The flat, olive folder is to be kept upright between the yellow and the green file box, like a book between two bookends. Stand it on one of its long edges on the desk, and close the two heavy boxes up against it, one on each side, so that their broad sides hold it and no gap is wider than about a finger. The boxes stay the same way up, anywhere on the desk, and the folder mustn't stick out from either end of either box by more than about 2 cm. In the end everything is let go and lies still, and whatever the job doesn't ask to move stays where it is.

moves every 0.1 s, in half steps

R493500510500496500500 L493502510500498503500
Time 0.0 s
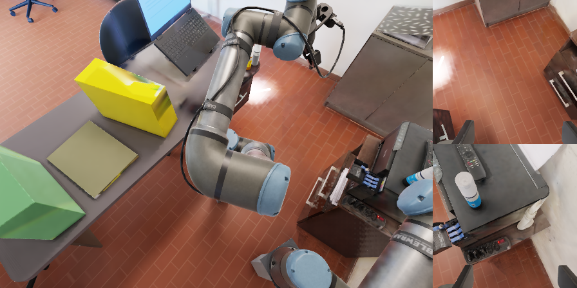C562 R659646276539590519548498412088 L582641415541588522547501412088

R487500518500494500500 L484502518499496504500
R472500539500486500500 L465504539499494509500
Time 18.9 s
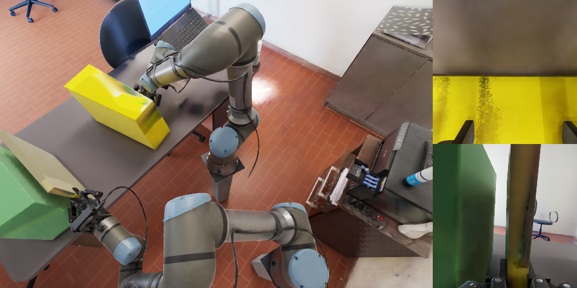C562 R368691306422499563563486577020 L406707403459559430586500450088

L457498417498510499500
R500500500500500500518 L456498418500510500500
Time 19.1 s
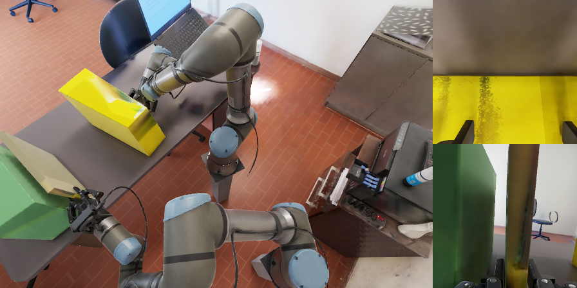C562 R368691306423499563563486577030 L403706396457559431585499447088

R500500500500500500510 L454498420499510502500
R504500498500500500508 L453498419499510502500
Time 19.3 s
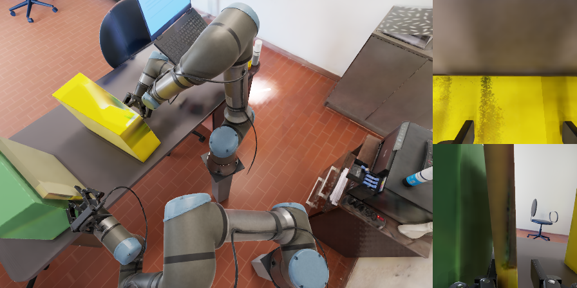C562 R368690306422499563563487577038 L398706389455558433583500444088

R505498496 L453500419500510500500
R518498486 L452502420500510497500
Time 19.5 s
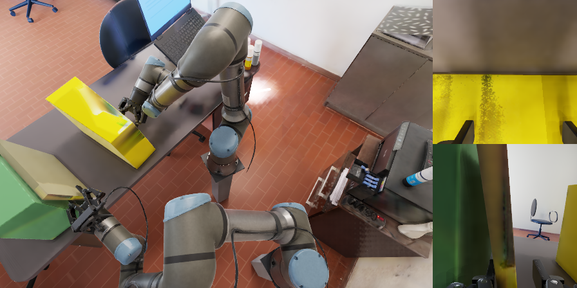C562 R368691305423499563563486577041 L394706382452558434581500441088

R525494476 L450502422500510500500
R541490463 L449502424498508499500
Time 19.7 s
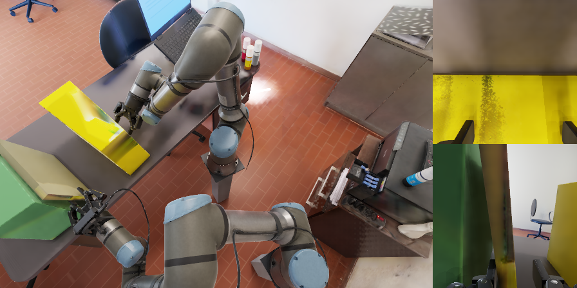C562 R371690303423499563563486577042 L389706375450558436579500439088

R548488458 L448502422500508500500
R550476455495500496500 L446502424500508500500
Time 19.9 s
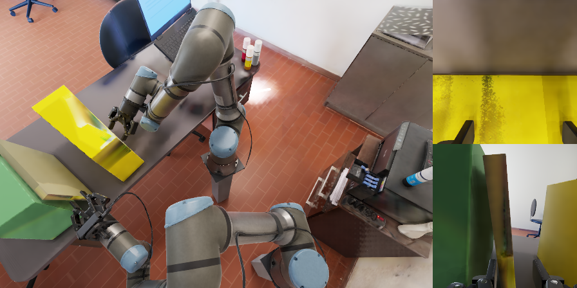C562 R374690300423499563563486577042 L386706370449558437578499437088

R544466460490500493500 L445502426500510500500
R531442468483502485509 L446502428500510500500
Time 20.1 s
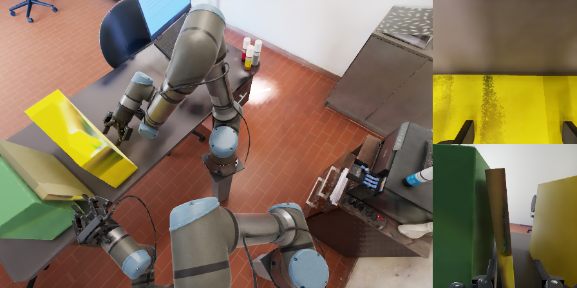C562 R379686296423504563563487577042 L379706362447558439575500434088

R522428474479502482509 L446500428500508500500
R513410479473504476516 L450500436500506500500
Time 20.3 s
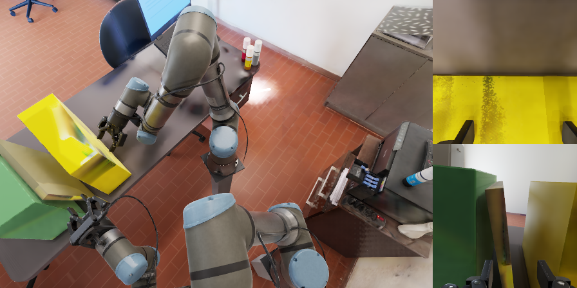C562 R381679294424513564563489577051 L375706356445558440573500432088

R507404483472502474508 L454500444
R505400484470502473514 L463500456
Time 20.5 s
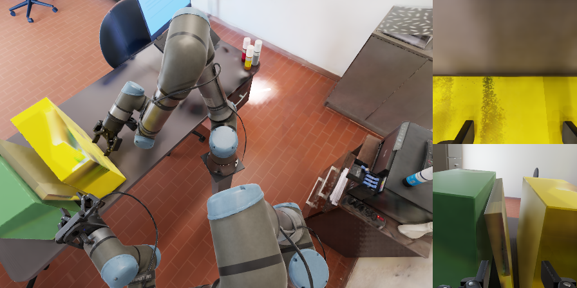C562 R381671292426525562562490578059 L371707351445559441573499431088

R505400484469502475507 L467498461
R506400485467504474514 L473498466
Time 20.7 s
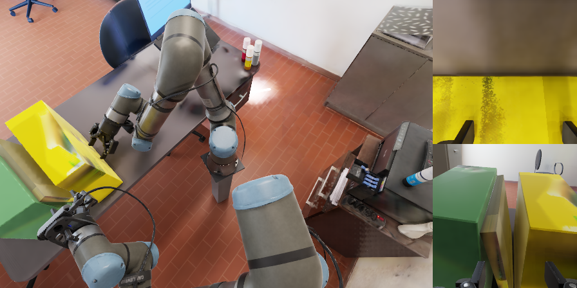C562 R381662291429537560562493578066 L368707348445559441573499431088

R505400486467504474508 L474498468
R506400485468504472514 L475500470
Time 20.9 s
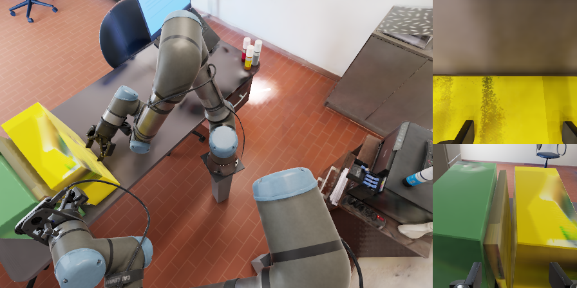C562 R382654289434549556563495578073 L366707346445559441573499431088

R506398485470502473508 L475500470
R505408486473502476512 L475500470
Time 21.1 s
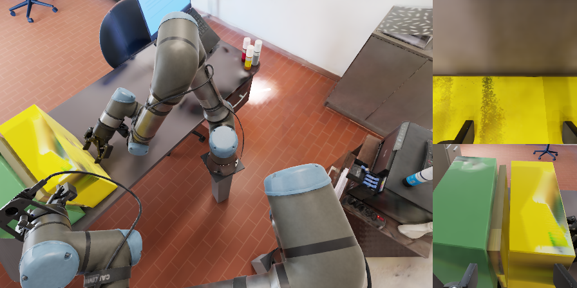C562 R382645288439560552563497578080 L364707343445559441573499431088

R504420488475502480505 L476498468
R504444491482502484507 L478498472
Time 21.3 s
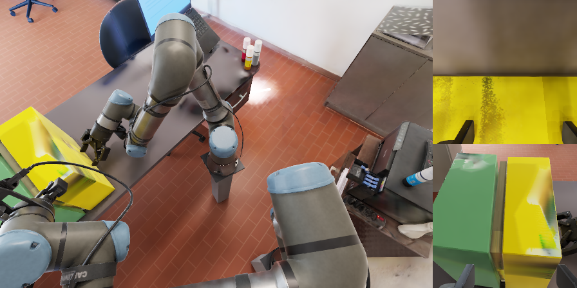C562 R382638287443567548563499577086 L362707341445559441573499431088

R503462492487502491500 L482498474
R502486497494500495500 L486498482
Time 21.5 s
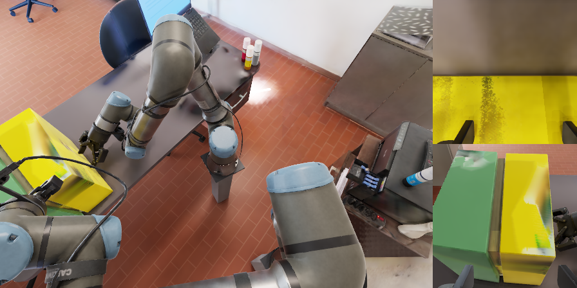C562 R383635287445570546564500577087 L360707339445559441573499431088

R500494500 L489498485
L494498491
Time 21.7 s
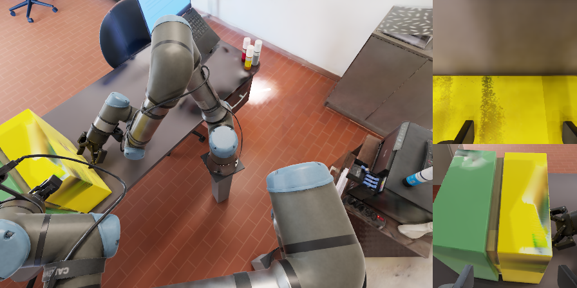C562 R383634287445571545564500577088 L359707338445559441573499431088

L498498493
L498498496
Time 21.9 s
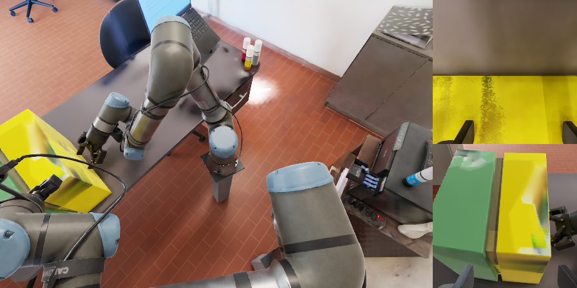C562 R383634287445571545564500577088 L359707338445559441573499431088

L498498496
L500498497
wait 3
L503498500
L505496504
L514490515
L524484525
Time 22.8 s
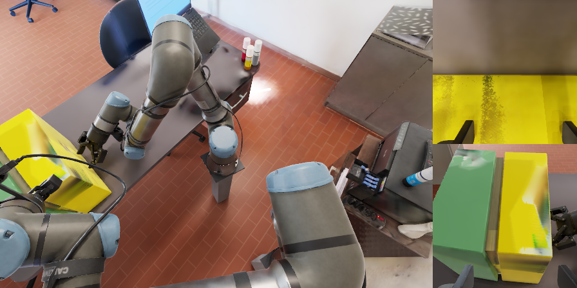C562 R383634287445571545563500577088 L360706339445559441573499431088

L535472540
L542462548
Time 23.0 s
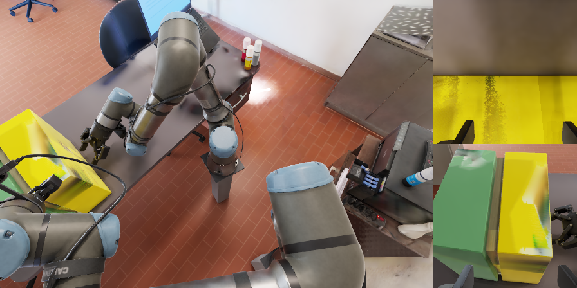C562 R383634287445571545563500577088 L363704343445559441573499432088

L544454552
L542452548
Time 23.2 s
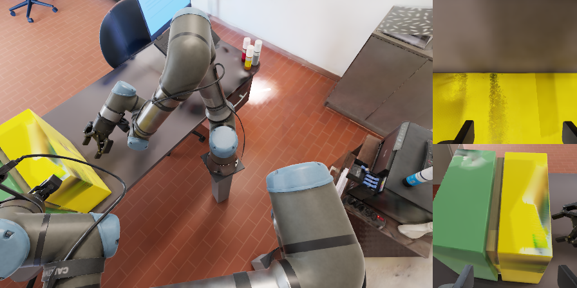C562 R383634287445571545563500577088 L366701347445559441573499431088

L531464535
L523472526
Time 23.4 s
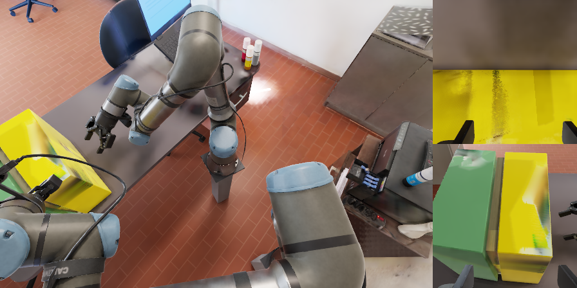C562 R383634287445571545563500577088 L370696351445559441573499431088

L512488511
L506494505
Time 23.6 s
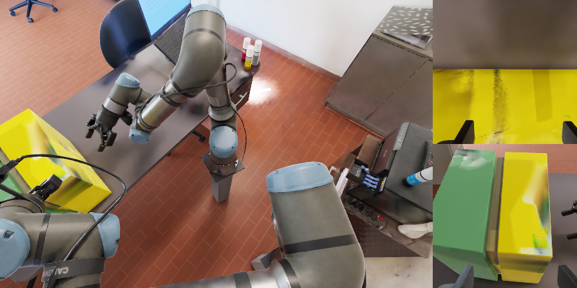C562 R383634287445571545563500577088 L371695352445559441573499431088

hold
hold
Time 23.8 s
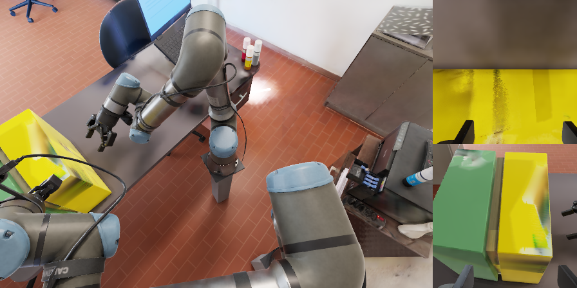C562 R383634287445571545563500577088 L371695352445558441573499431088

hold
hold
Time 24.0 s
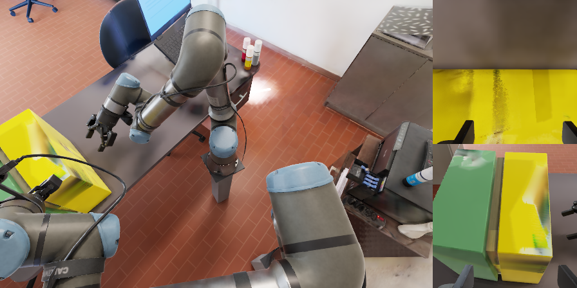C562 R383634287445571545563500577088 L371695352445559441573499431088

hold
hold
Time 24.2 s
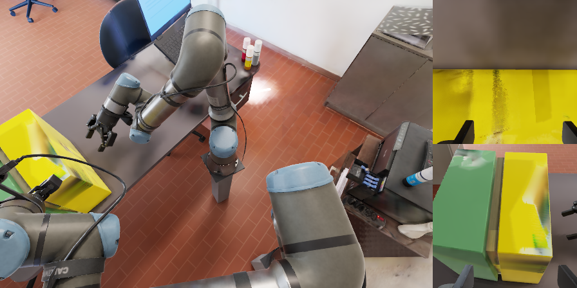C562 R383634287445571545563500577088 L371695352445559441573499432088

hold
hold
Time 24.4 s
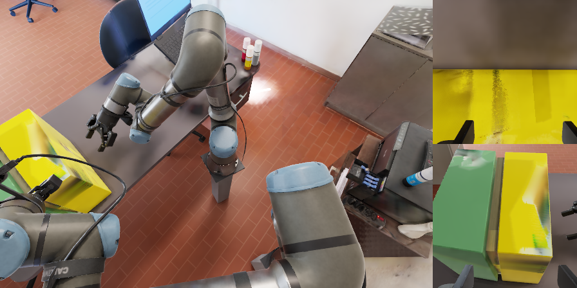C562 R383634287445571545563500577088 L371695352445559441573499432088

hold
hold
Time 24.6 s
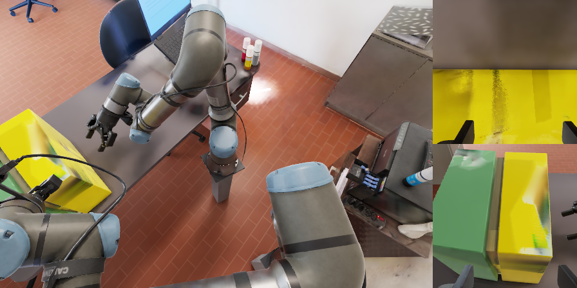C562 R383634287445571545563500577088 L371695352445559441573499432088

hold
hold
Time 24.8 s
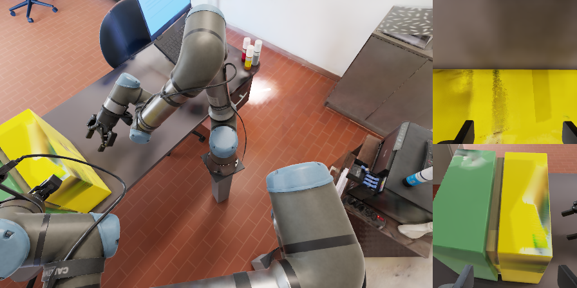C562 R383634287445571545563500577088 L371695352445559441573499432088

done
